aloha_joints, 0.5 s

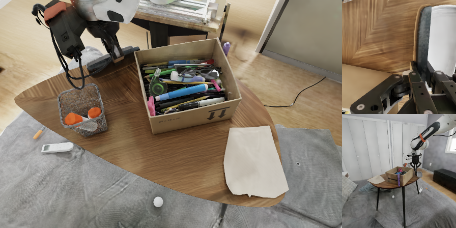R joints 23 15 -19 -110 5 121 -133, 594 57 72, -3 0 -100, -70 -71 2, 15. Camera 941 319 552, -42 -12 -90, -28 96 0
[0.402, 0.262, -0.326, -1.922, 0.092, 2.108, -2.314, 0.17]

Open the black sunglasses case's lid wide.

[0.403, 0.287, -0.326, -1.878, 0.068, 2.088, -2.269, 0.60]
